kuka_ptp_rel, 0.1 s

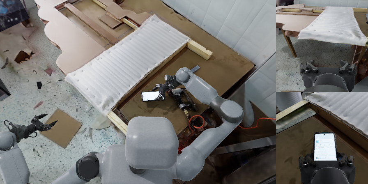R joints 48 42 -90 83 56 -14 -65, 509 -106 68, -7 57 -82, 99 10 -2, 82. L joints 126 -37 -112 -94 -39 23 74, 298 565 131, 70 -41 -58, -51 -86 0, 89. Camera -89 5 1184, 49 0 -87, 2 -100 1

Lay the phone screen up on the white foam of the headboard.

R: PTP_REL {A1 0.36, A2 1.42, A3 0.64, A4 -1.05, A5 0.99, A6 -1.37, A7 0.09}
R: GRIP(40.2)
